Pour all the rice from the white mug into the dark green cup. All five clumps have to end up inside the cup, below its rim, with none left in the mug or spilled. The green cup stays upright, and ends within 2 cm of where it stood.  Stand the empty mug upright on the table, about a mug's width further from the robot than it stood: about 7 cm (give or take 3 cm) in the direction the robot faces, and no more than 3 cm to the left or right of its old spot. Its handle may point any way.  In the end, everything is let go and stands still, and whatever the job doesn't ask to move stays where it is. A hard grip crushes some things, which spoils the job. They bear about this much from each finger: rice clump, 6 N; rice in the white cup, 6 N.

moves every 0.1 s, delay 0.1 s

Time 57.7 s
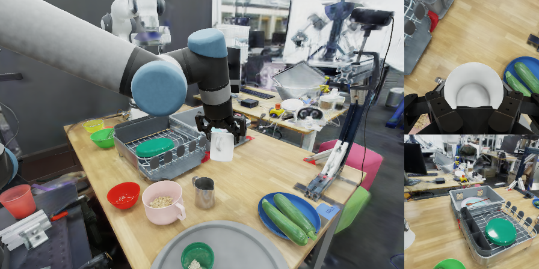C526 R519578387517593533592497462069

R498584570516500494490
R489583570517499494490
R481580568517499495490
R473575565517498496490
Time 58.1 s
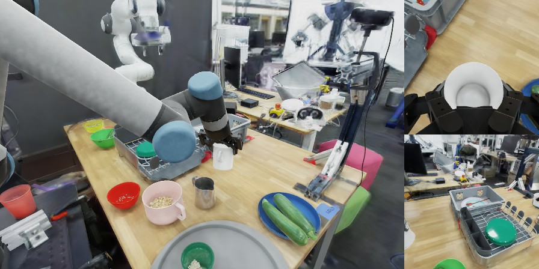C526 R519597403522586546592496462069

R467568559516498497490
R464560552515498498490
R464551544513498498490
R467542535511498499490
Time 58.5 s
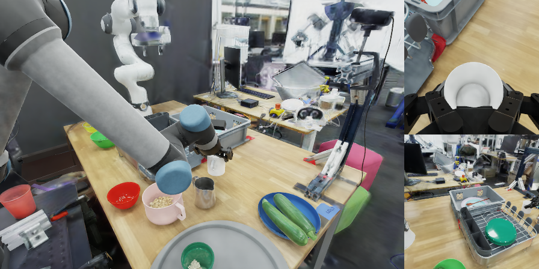C526 R513612417525578557593498463069

R473531525508498499490
R480521517505499500490
R486514510
R491510506
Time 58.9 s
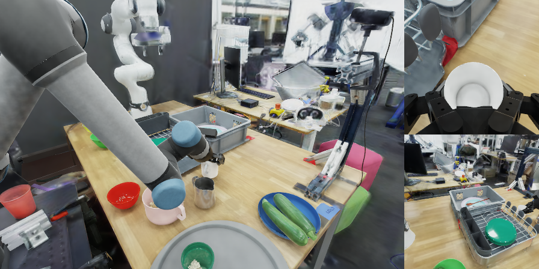C526 R508618422525574562593499463069

R493507503
R495506502
R496505502
R497503501
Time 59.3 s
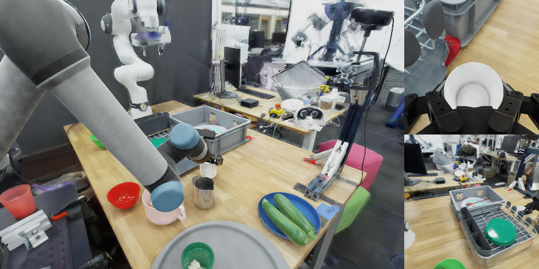C526 R507619423525574562593500463069

R498502501
hold
hold
hold
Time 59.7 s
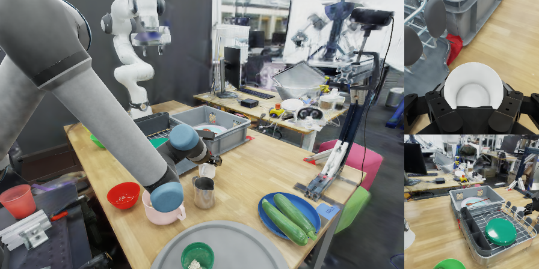C526 R506620423524574562593500464069

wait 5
R501499499
R501499499
hold
R501499499
R501499499
hold
hold
hold
hold
R501501501
R501502501
R501502501500499500516
R501502501500499500516
R500503501500499500516
R500503501500499500516
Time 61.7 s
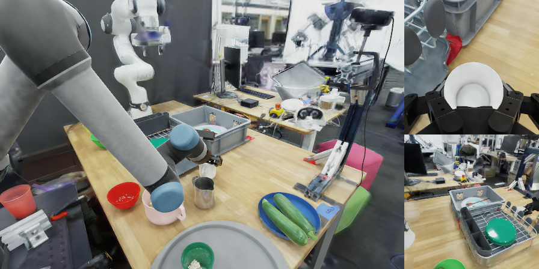C526 R506620423524574562593500464073

R500503501500500500511
R500503500
R500502500
hold
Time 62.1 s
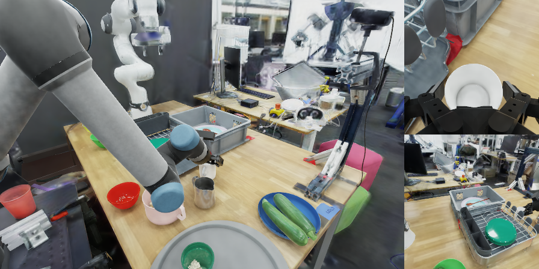C526 R506621423524574563593500464085

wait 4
R498493495
R496487490
R492471480
R488456471
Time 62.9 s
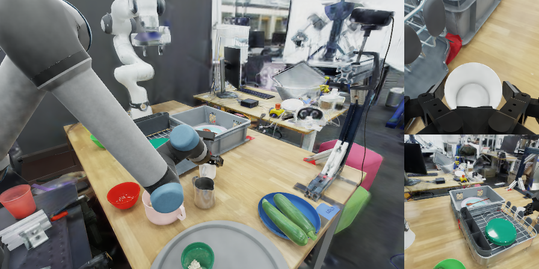C526 R506619422524574562593500464085

R487447467
R486442467
R489451473
R491460480
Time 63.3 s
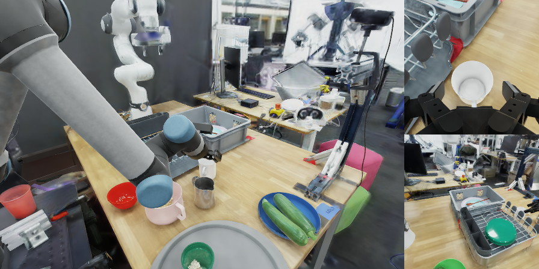C526 R503607415524574562593500464085

R494474487
R495484492
R497491496
R497495497
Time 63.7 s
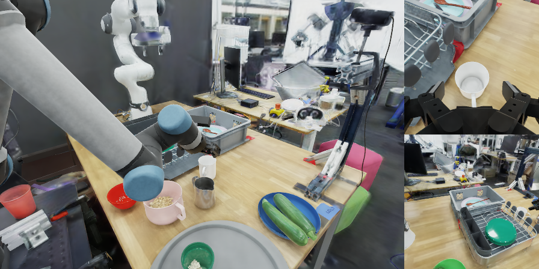C526 R502601412524574562593500464085

R498496498
R498497499
R498498499
hold
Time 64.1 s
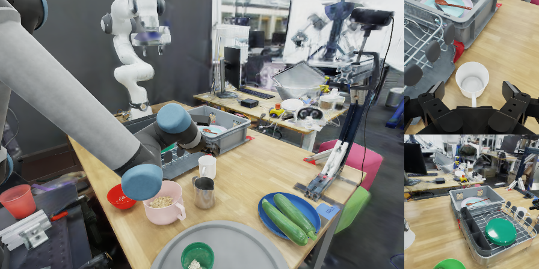C526 R502601411524574562593500464085

hold
hold
hold
hold
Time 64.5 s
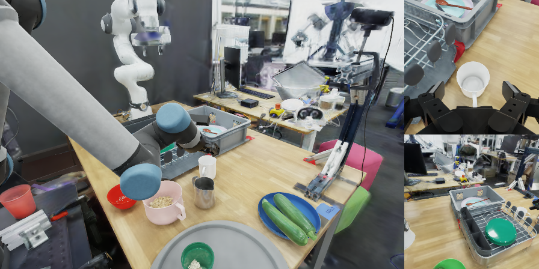C526 R501600411524574563593500464085

hold
hold
hold
hold
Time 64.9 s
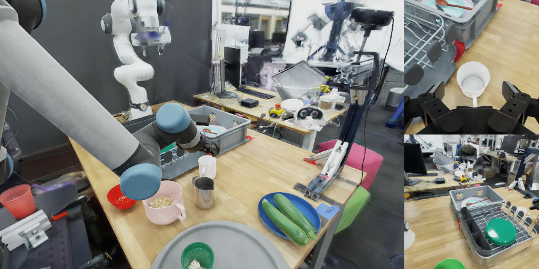C526 R501600411524574563593500464085

hold
hold
hold
hold
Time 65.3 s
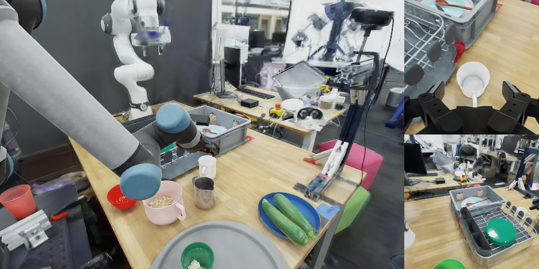C526 R501600411524574563593500464085

hold
hold
hold
hold
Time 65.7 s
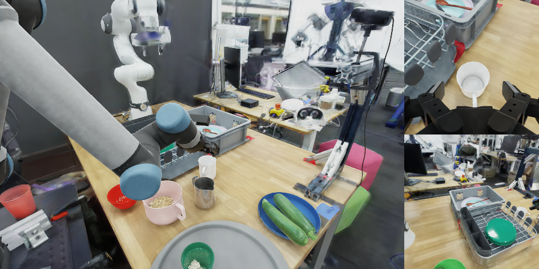C526 R501600411524574563593500464085

done
